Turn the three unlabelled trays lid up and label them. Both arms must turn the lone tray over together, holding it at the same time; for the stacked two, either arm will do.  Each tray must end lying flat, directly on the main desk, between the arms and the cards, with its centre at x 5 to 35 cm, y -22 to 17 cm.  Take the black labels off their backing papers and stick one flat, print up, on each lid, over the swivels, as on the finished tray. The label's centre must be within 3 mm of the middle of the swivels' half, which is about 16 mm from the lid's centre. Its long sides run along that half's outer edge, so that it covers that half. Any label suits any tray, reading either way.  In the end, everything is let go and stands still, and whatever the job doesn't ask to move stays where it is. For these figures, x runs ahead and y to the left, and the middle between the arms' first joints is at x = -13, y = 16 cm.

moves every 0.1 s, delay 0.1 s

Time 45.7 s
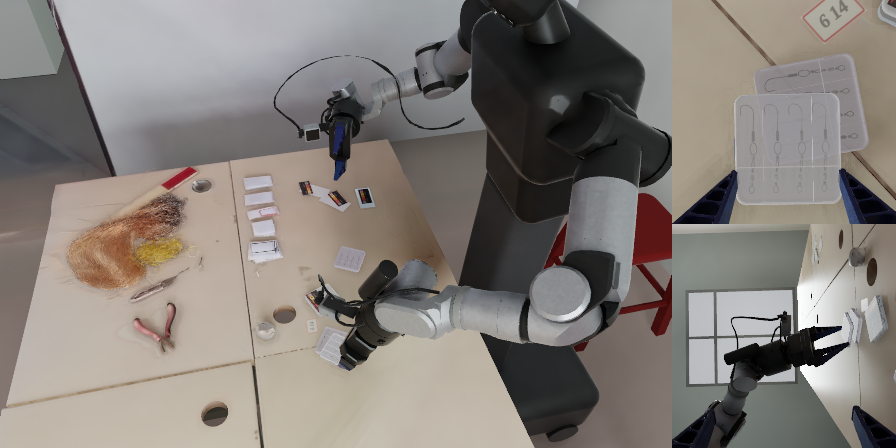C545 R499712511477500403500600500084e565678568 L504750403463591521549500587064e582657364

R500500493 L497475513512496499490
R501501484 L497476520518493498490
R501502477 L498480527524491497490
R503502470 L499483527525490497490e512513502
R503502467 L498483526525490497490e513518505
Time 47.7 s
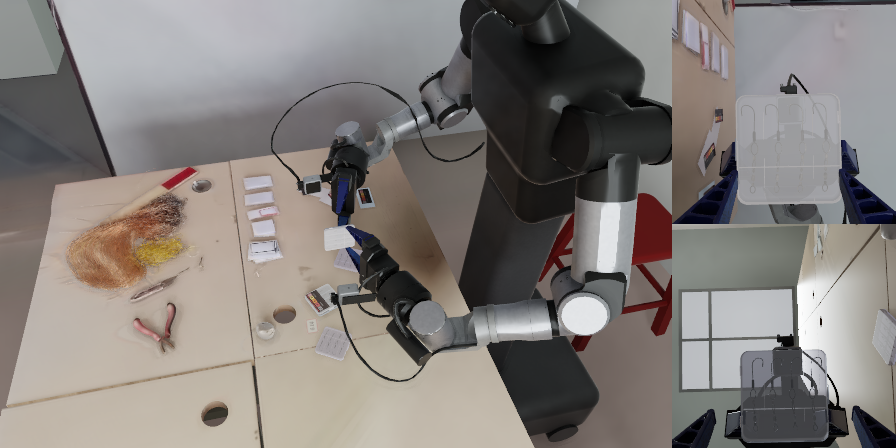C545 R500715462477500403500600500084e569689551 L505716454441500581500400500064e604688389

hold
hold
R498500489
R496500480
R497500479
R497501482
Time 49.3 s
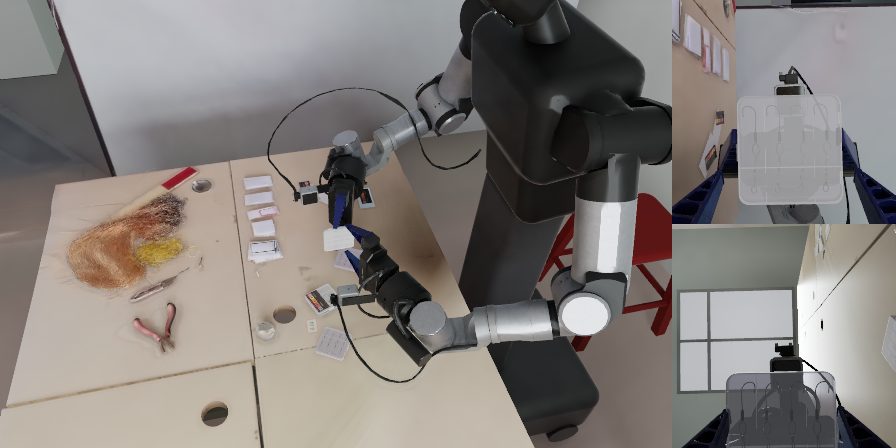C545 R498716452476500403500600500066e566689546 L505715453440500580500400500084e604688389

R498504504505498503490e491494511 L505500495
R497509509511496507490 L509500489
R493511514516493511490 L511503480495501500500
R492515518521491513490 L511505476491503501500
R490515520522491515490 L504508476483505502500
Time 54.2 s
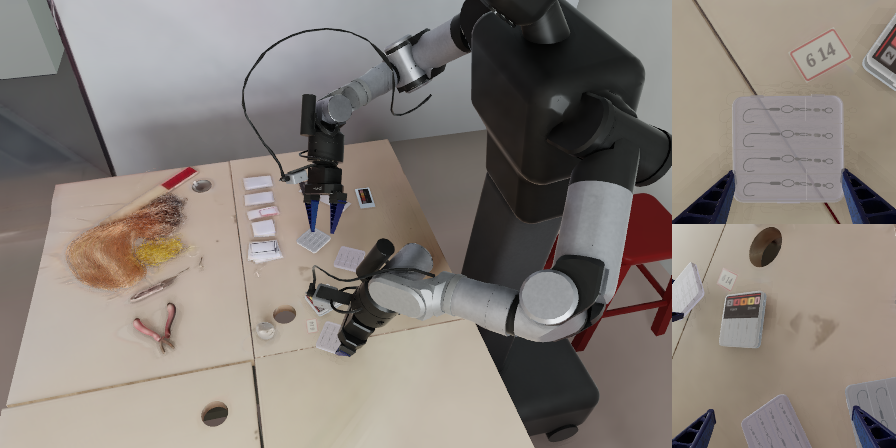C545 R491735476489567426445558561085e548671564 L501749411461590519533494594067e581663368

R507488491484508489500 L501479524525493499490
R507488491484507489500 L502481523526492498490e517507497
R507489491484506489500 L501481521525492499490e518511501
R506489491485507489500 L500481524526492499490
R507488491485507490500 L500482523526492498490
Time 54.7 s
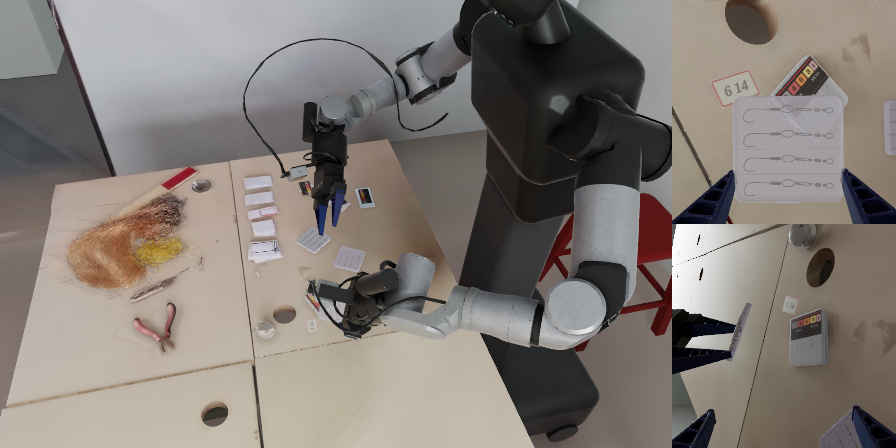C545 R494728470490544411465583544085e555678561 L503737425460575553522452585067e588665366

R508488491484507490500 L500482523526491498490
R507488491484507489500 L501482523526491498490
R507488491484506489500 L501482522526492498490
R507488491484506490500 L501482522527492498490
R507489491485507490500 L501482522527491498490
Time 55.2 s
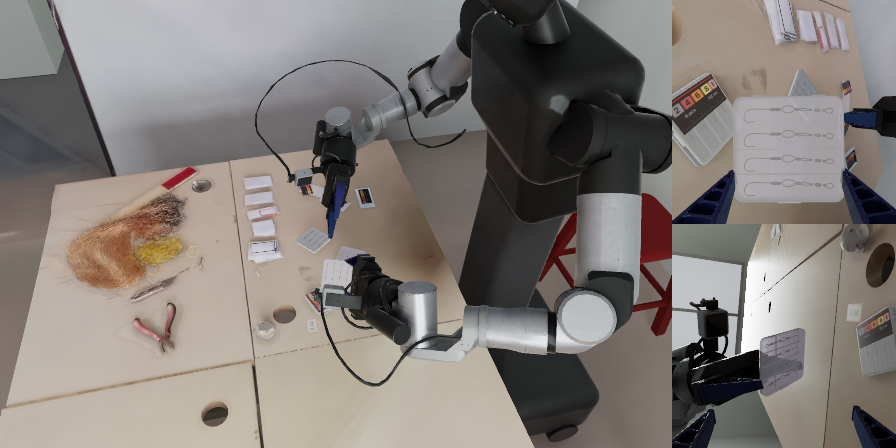C545 R498720465484518403486597520085e563684556 L503727438453544577510416554067e596674373

R507489491485507490500 L502482522526491498490
R505492494489505493500 L502482522526492498490
R504496497493503495500 L502482522526492497490
R502497499497501497500 L501487516520494498490
L501490511515495499490e508514526
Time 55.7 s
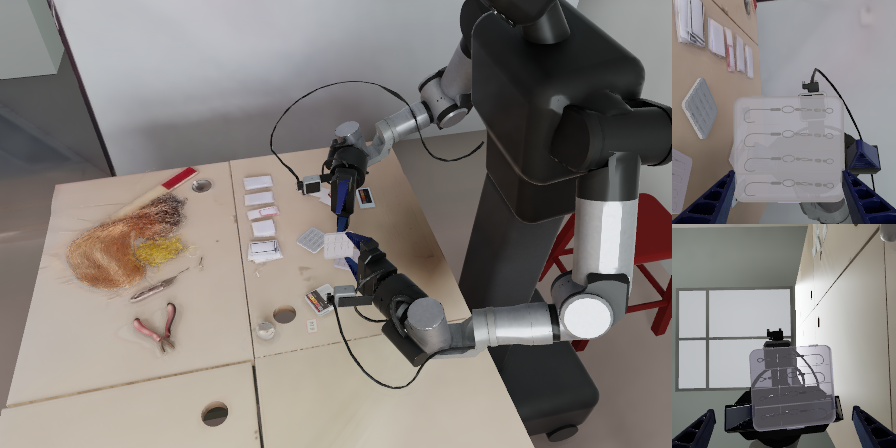C545 R500716461477501403500600501085e569689551 L505717451443507582501400510067e603686386

L499495504508497499490e505508516
hold
L498500497
hold
hold
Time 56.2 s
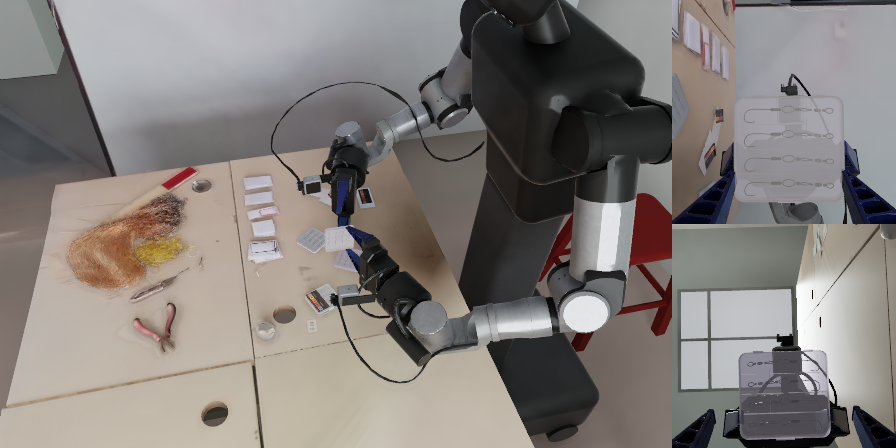C545 R500715461477500403500600500085e569689551 L505715453441500581500400500067e605689392

R498500490
R496500480
R496499478
R496500481
R497500487500500500495
R498499492499500500495
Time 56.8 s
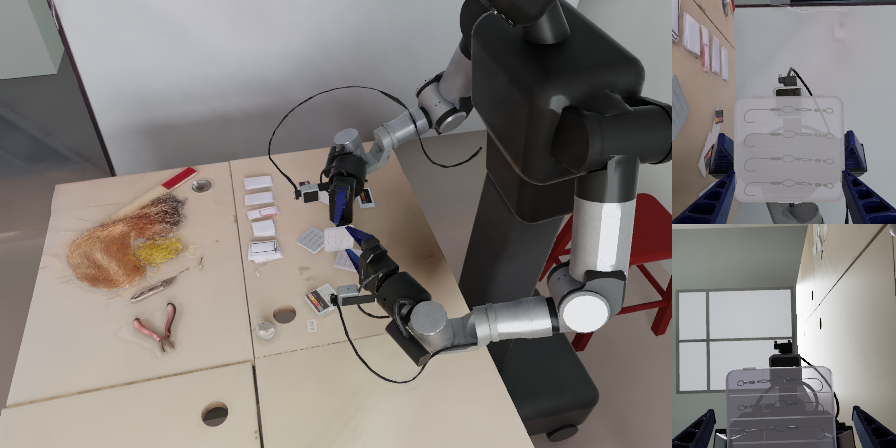C545 R499716453477501403500600501084e567689547 L505715453441500581500400500067e604689392

R498500496500500500471
R499500498500500500474
R499499499500500501486
R499500500500500501488
R499500500500500500488 L501500500500500500519
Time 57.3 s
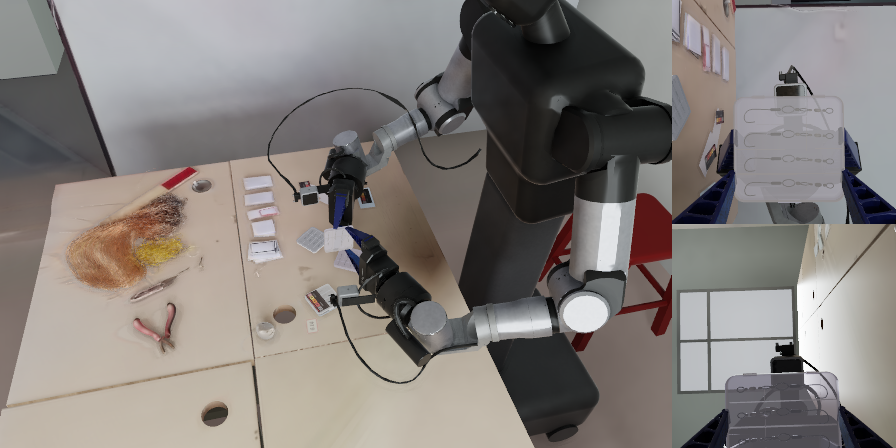C545 R499716452477500403500600500067e567690545 L505716453441500580500400500067e604689392

R499500499500500500488 L501500500500500500519
L500500500500500500513
Re497498505
R502504506506501500490e503496517 L505501494
R506509512512502500490 L510500488
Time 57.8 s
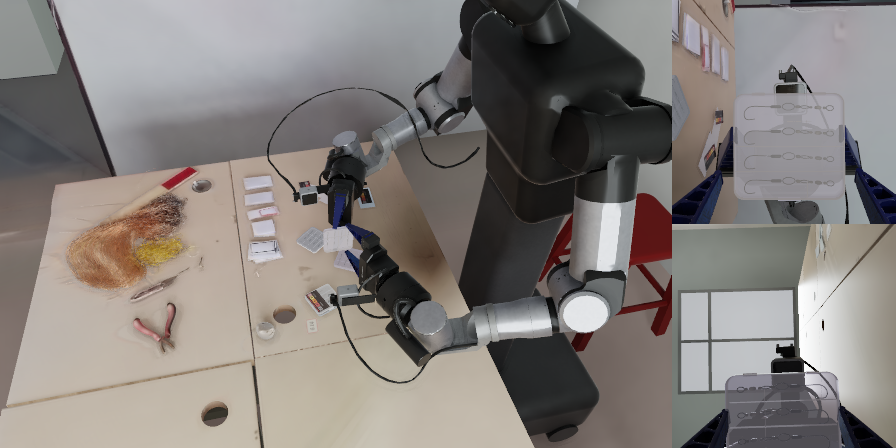C545 R498716452476502403500600502067e566688548 L505715453441500581500400499084e605689391

R511511520518503501490 L514499472497500500500
R515515526524503502490 L517497460495500499500
R517514527526503502490 L516495447491499498500
R519513522523503501490 L514493441489500498500
R515505511513500502490 L507494464493500499500
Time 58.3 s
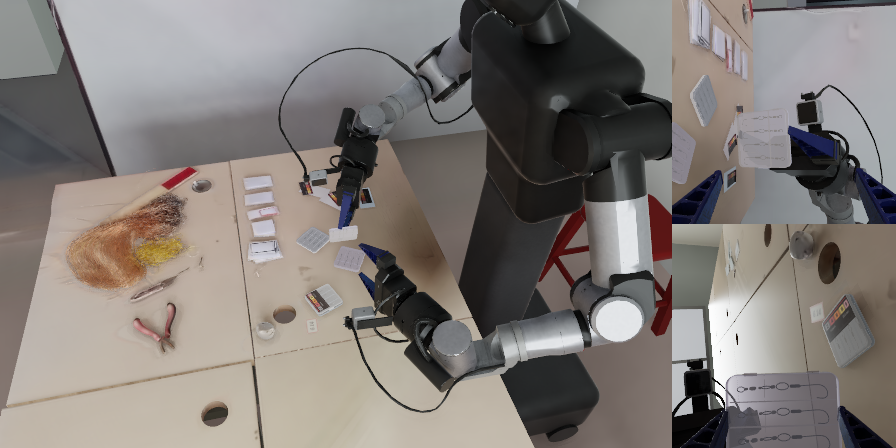C545 R502725465468541414502591542067e569679568 L512714433441509580498400509084e612683382

R514505510513500501490 L505497478496500499500e505494494
R509507511512502500490 L504499490e504499499
R513508516516502501490e510501503 L502498481496499500500
R516515525523503500490 L503500487
R517514526525504500490 L502500494
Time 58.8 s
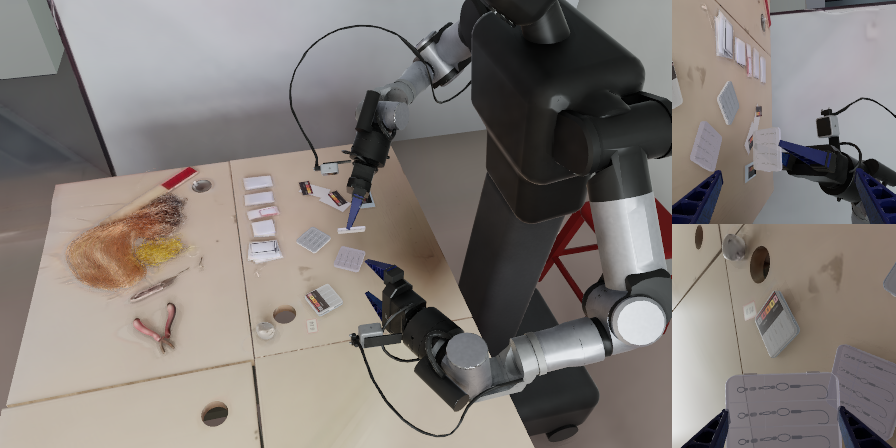C545 R507731475464564432503573568067e568674575 L514712422441515579497401517084e614679376

R517514525525504500490
R519515524525503500490
R518515523525502500490
R518515523525502500490
R518516523525503500490e496517472
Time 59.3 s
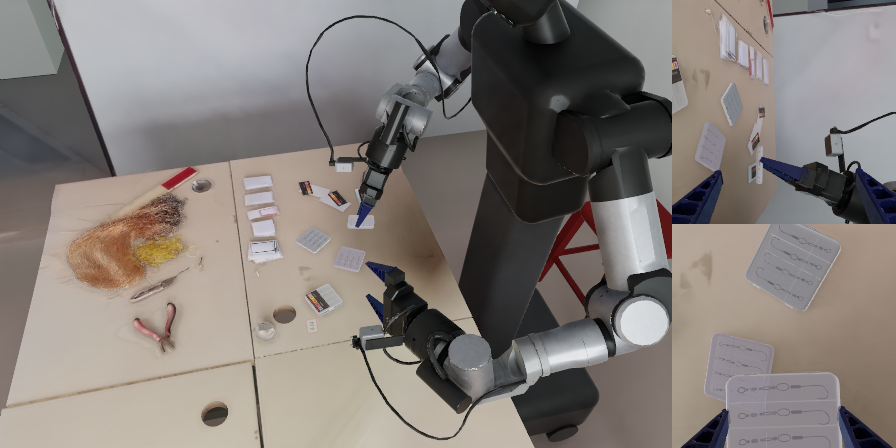C545 R513740492459588475511532594067e568680567 L514712421441516579497402517084e614678375

R519517523525503500490e496517470
R515522516517501499490
R510526508510500498490
R506523505505500498490
R505518500
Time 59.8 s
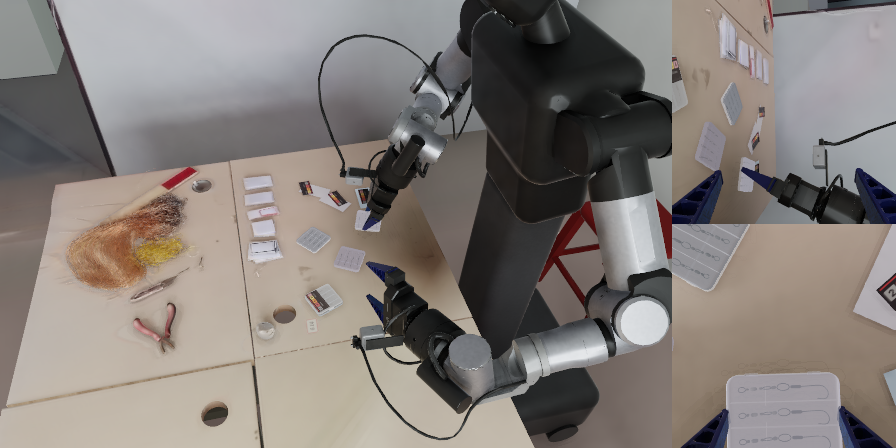C545 R519750501458590506516500599067e567685557 L514712421441516579496402517084e614678375

R504512500
R505509500
R504507499
R505507499
R505505499500499499520
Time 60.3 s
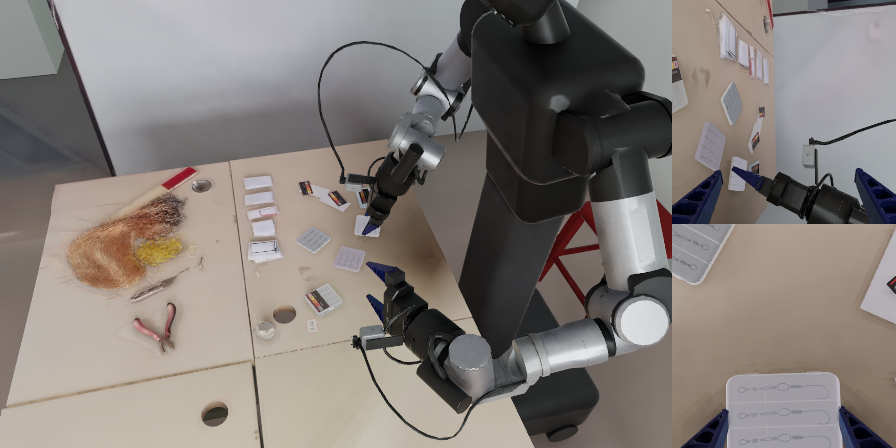C545 R518754501458590507516500599067e567686556 L514712421441516579496402517084e614678375

R505504500500499499520
R505503499500499499513
R505503499
R505503499
R505503500
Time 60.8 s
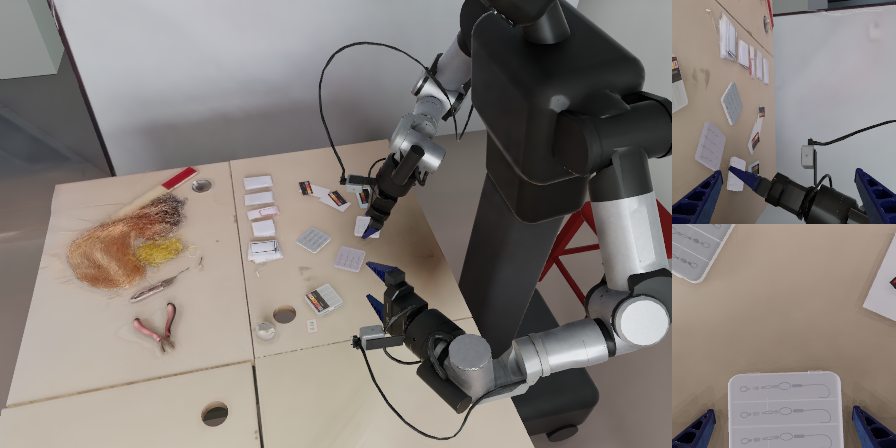C545 R518754501457590507516500599085e567686556 L514712421441516579496402517084e614678375

R504502500
R502501500
hold
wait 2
R500495500
R500489500
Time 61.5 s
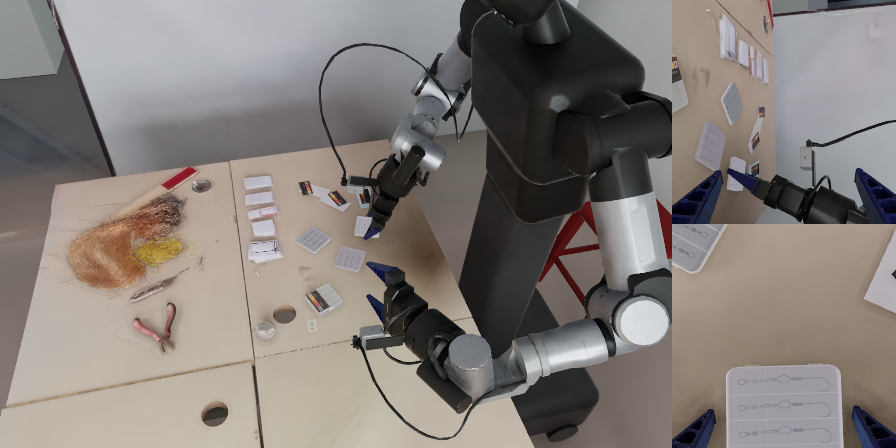C545 R520755501458591507515499599085e567686556 L514712421441516579496402517084e614678375

R496484504499504500500
R491481509499508500500
R483486520500516501486
R478493527500523501486
R477497531500526500481
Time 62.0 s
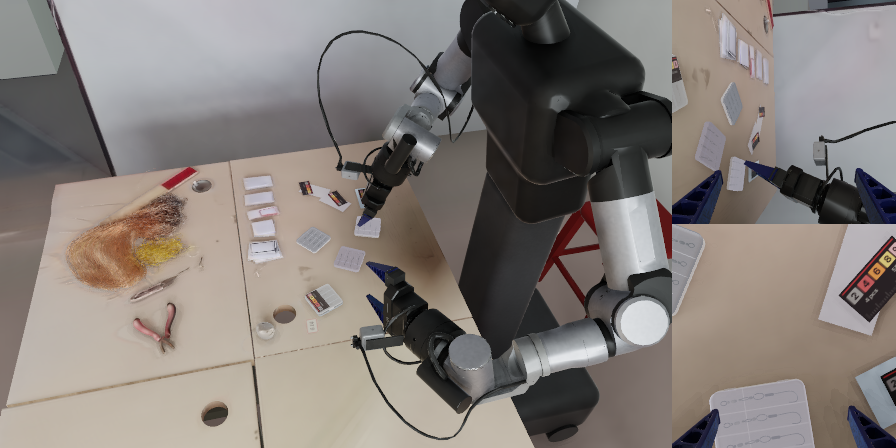C545 R516748507460591514533500595076e566686556 L514712421441516579496402517084e614678375

R477497532500526500487
R477497532500526501482
R477497531500526501488
R479498529500524500484
R480499527500522500489
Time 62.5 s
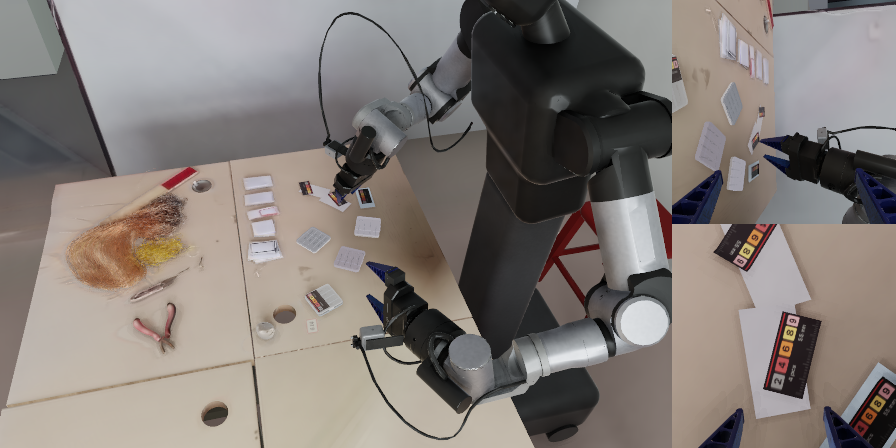C545 R505747524471591530572500569048e564686553 L514712421441516579496402517084e614678375

R487502517500514500493
R494504508500506500500
R498503501
hold
hold
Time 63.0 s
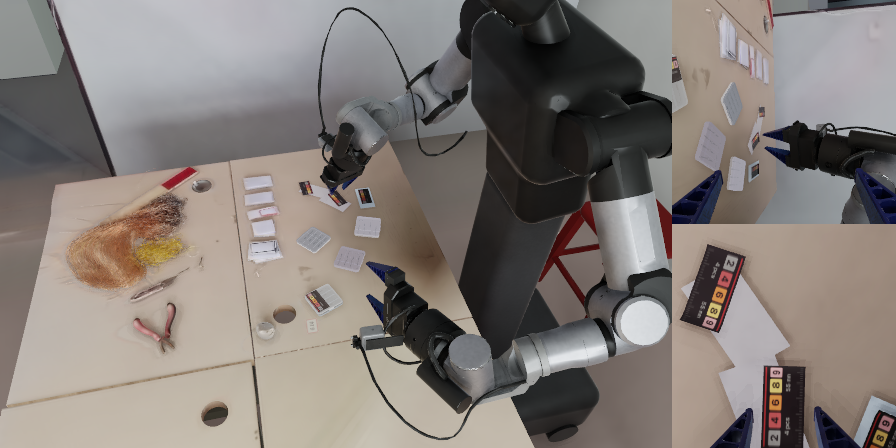C545 R501749531477591535583500556039e561686551 L514712421441516579496402517084e614678375

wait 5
R502506498500503500500
R504513495500506500500
R503514496500504499500
R501512499
R500508500
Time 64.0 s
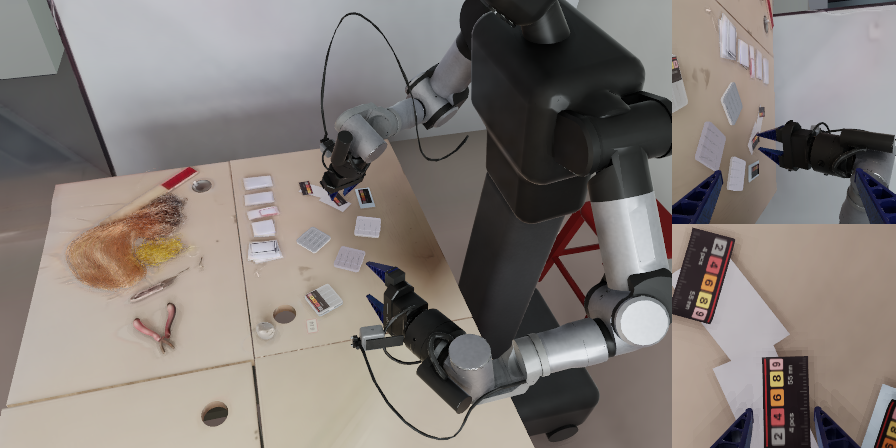C545 R501753529479591536586500551039e562687549 L514712421441516579496402517084e614678375

R501505500
R501504500
R501503500
R502502500500500500480
R502501500500500500480
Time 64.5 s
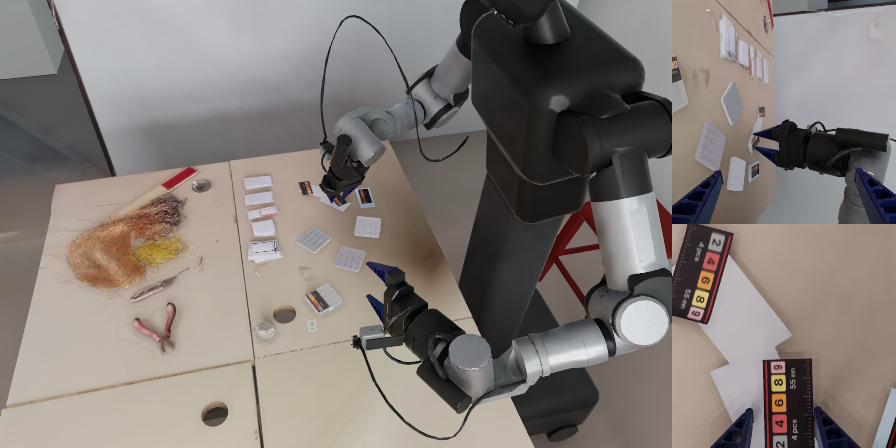C545 R501755529479591536586500550034e562687548 L514712421441516579496402517084e614678375

R502502500501500500489e497497505
R502502500500499500491e496497505
R502495500500499499491
R502488500500500499491
R504482495500496500490
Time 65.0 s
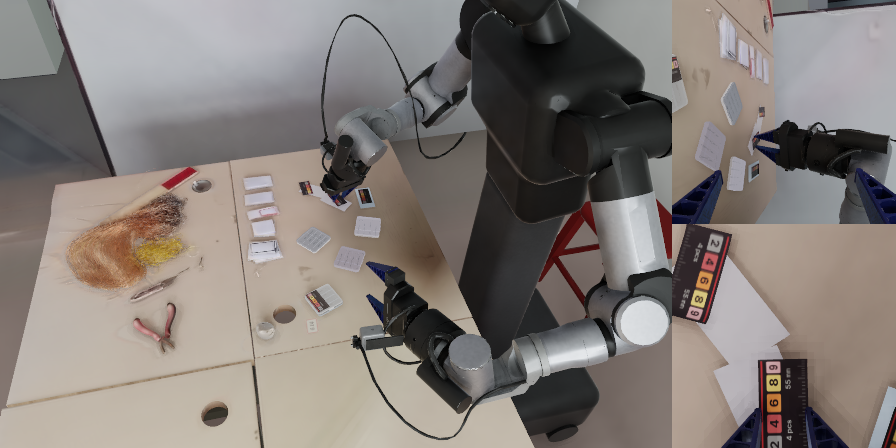C545 R502754529479591537586500550028e561686550 L514712421441516579496402517084e614678375

R506478490500491500490
R514487478500483500490
R520496470500476500490
R525501466500473499490
R524500466500474500490
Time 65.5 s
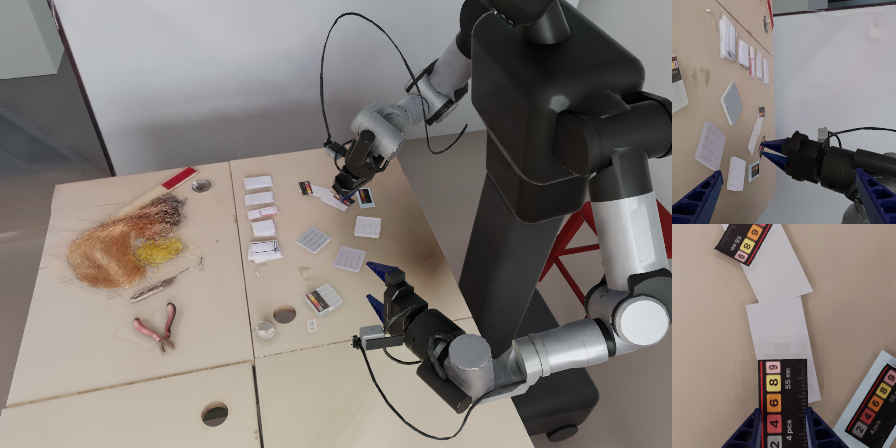C545 R507747519470591530569500572028e562686552 L514712421441516579496402517084e614678375

R525500466499474500490
R525500466499473499490e500497506
R524501467500474499490e497498503
R522500466500474500490
R516501477500482501490
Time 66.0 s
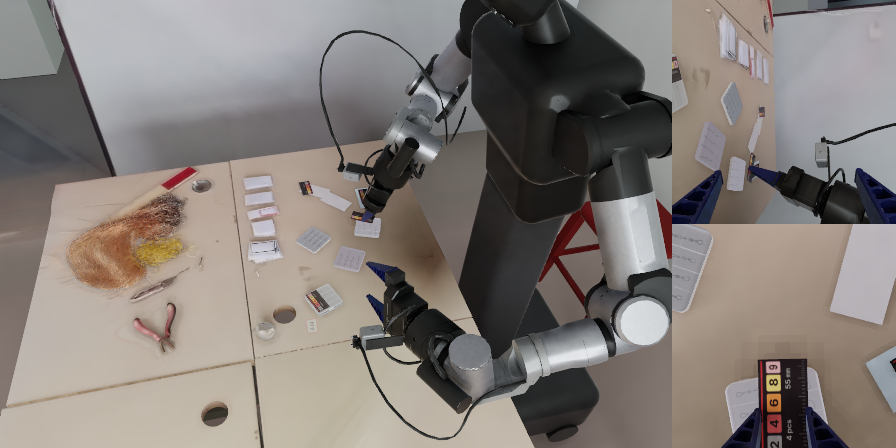C545 R519747501460591512528500596028e563686554 L515712421441516579496402517084e614678375

R509502488500491500490
R504501496500496500490
R501500498
hold
hold
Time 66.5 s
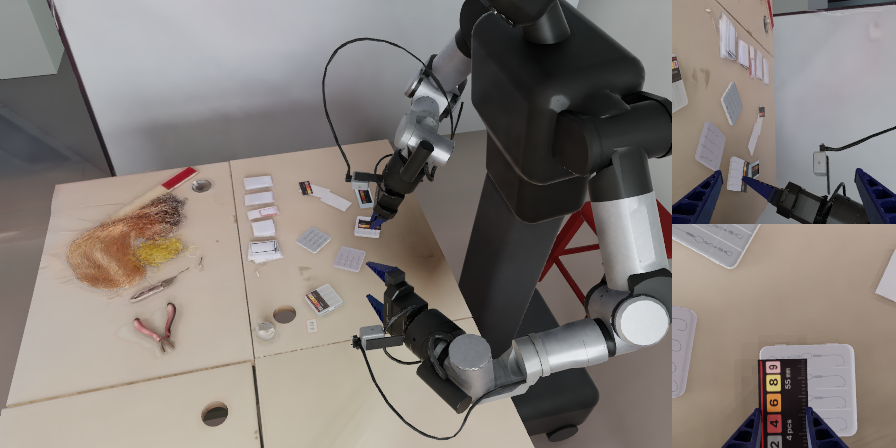C545 R522748496458591506515500599028e563686554 L515712421441516579496402517084e614678375

R498502501
R495505502
R496508503
R499508502
R501507502
R501507502
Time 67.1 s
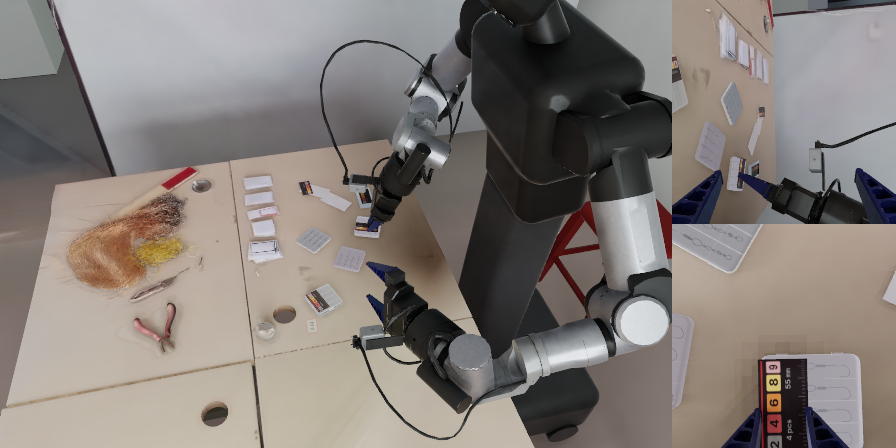C545 R520750496458590506515501599028e563685554 L515712421441516579496402517084e614678375

R501506502
R502505502
R502505501
R502505501
R502503501
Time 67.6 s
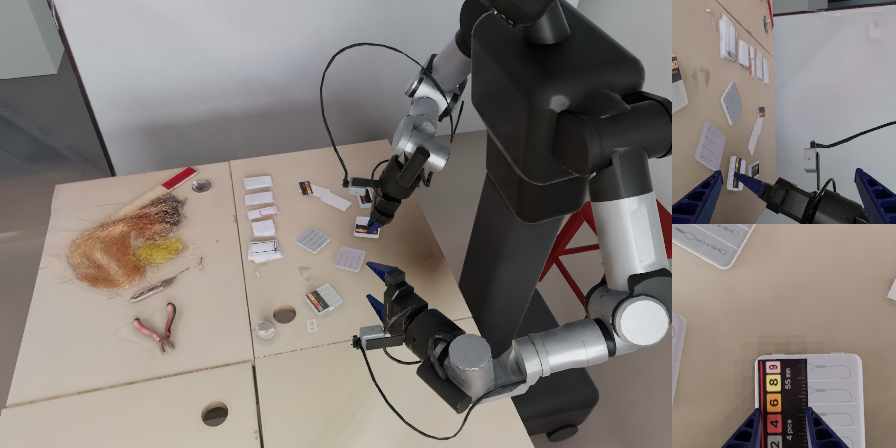C545 R520753497458590506515500599028e563685554 L515712421441516579496402517084e614678375

R502502501
R502500501501500499514
R502498501501500499510e495498501
R501498501500500499506
hold
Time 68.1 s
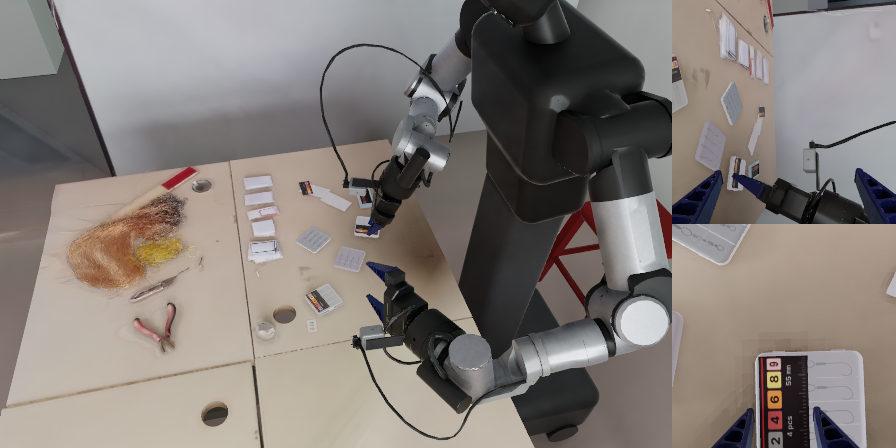C545 R521753497459591507515499599038e562685554 L515712421441516579496402517084e614678375

hold
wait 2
R501494499
R500487499
R492484507500506500500
R484485516500512500500
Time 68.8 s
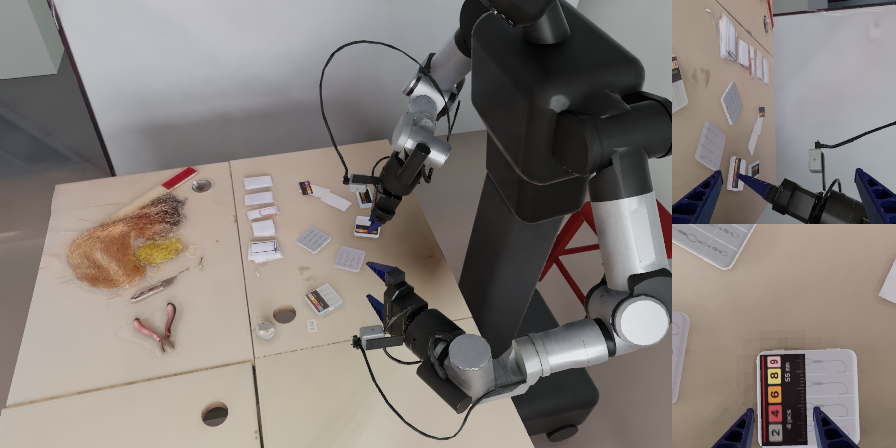C545 R520749497459591507517500599038e561685554 L515712421441516579496402517084e614678375

R473491527500520501500
R465497534500526501500
R463501539501528500500
R464501538501528500500
R464501538501528500500
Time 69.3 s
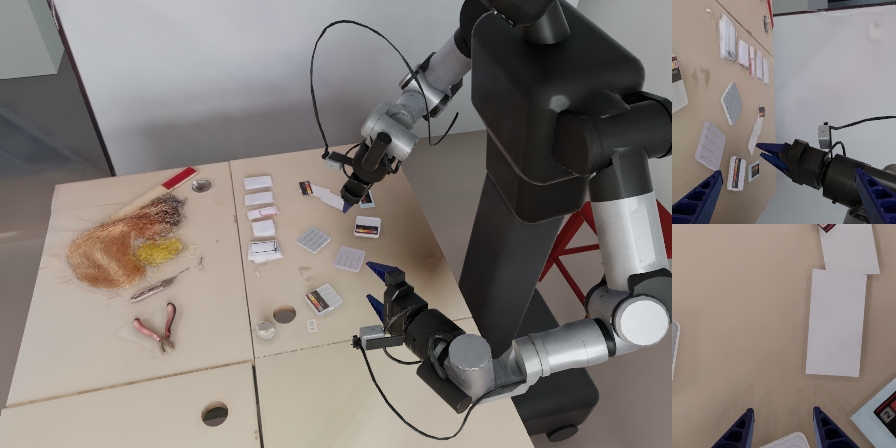C545 R505746513465591523555500584038e558683553 L515712421441516579496402517084e614678375

R464501538500528500500
R465501538500529499500
R465501537500529499500
R466501536501527500500e472485490
R468502535501526500500e471482489
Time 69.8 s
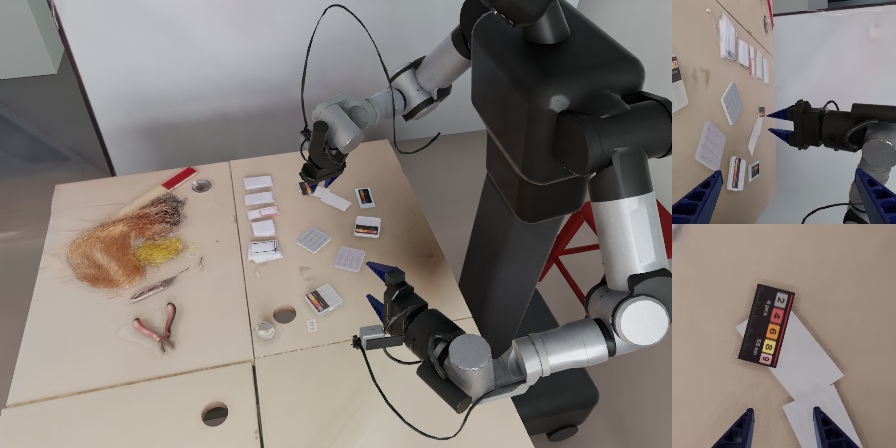C545 R487747532481591537589500545038e549680548 L515712421441516579496402517084e614678375

R479504524501517500500
R491506511500508499500
R499505503
hold
hold
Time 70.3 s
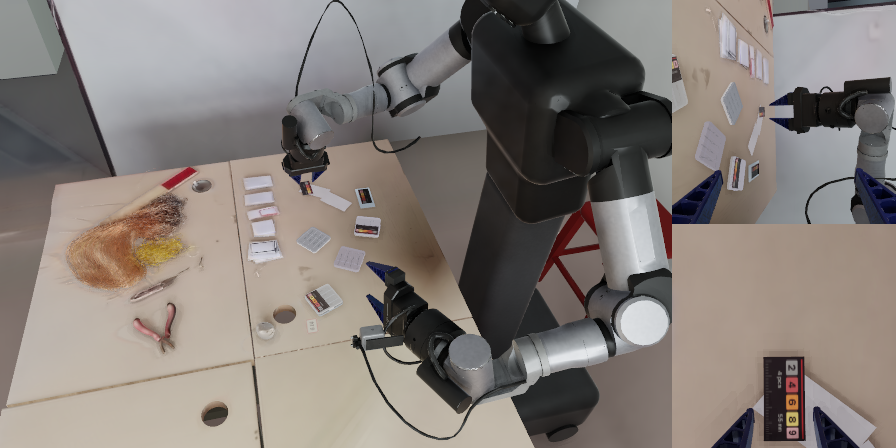C545 R479748541490591541597499525038e541676545 L515712421441516579496402517084e614678375

hold
R501509499
R501516499
R502515501
R501512501
R501509501
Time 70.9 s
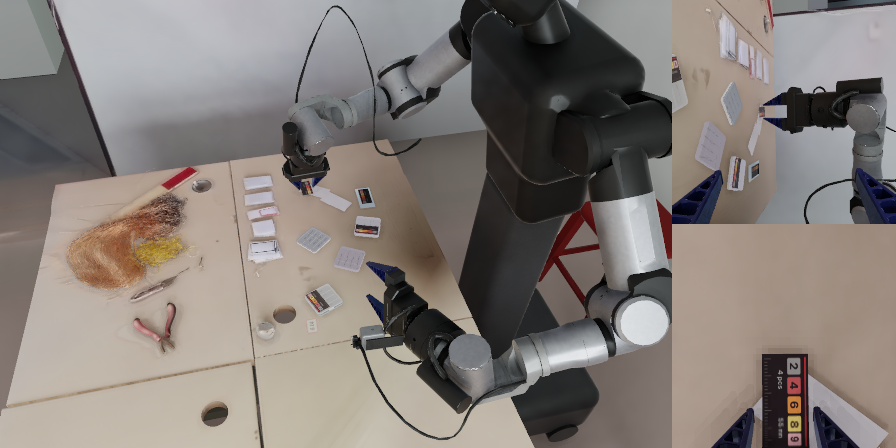C545 R479753540490591541597499526038e541676544 L515712421441516579496402517084e614678375

R501505501
R500503501
R500504501
R501503500500501500481
R502502500500501500481
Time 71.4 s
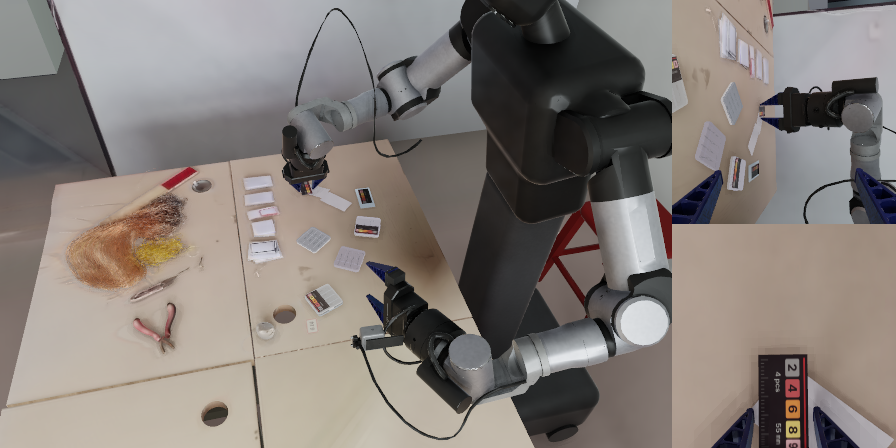C545 R479755540490591541597500525034e541677543 L515712421441516579496402517084e614678375

R503503500500500500488
R503503500500500499491
R503496500500500499491e498497505
R503490500500500499491
R502482491500496500490
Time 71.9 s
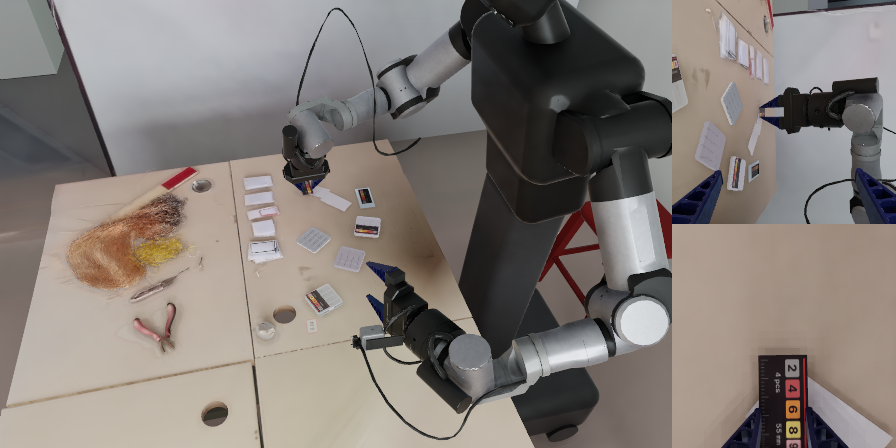C545 R480754540491591541597499524028e541676544 L515712421441516579496402517084e614678375

R503478480500492501490
R508487460500484501490
R514498445500477500490
R517502437500475499490
R516500439500475500490
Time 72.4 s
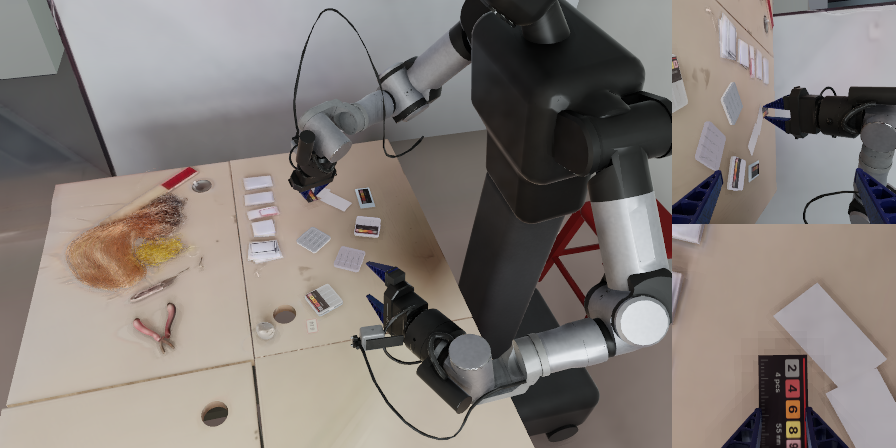C545 R484748522480591537587499549028e542678541 L515712421441516579496402517084e614678375

R514499439500475500490
R514500440500476500490
R509501458500484501490
R505501477500491501490
R501501492500496500490e494496500
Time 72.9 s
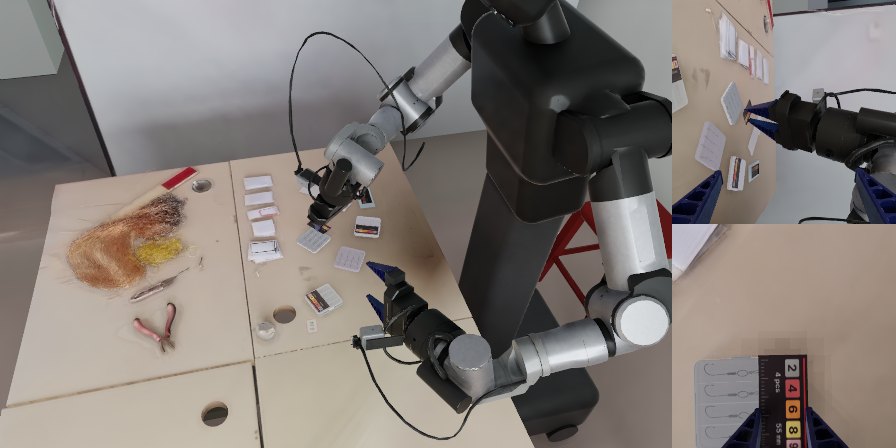C545 R490748495468591527564499577028e543680532 L515712421441516579496402517084e614678375

R500500497e494495502
R498499502
hold
hold
R497502500
R495504498501501501490
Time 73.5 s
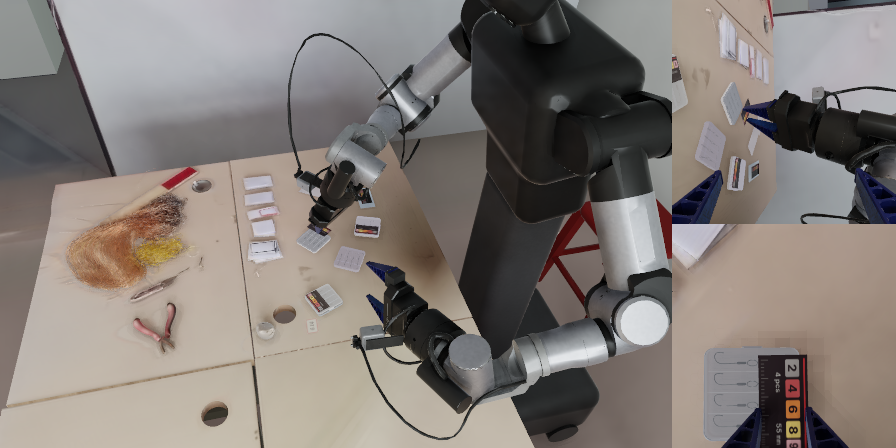C545 R490748493467591526562500579028e541679532 L515712421441516579496402517084e614678375

R497506498
R499508498
R500507500e495496501
R501506500e494495502
R498504502
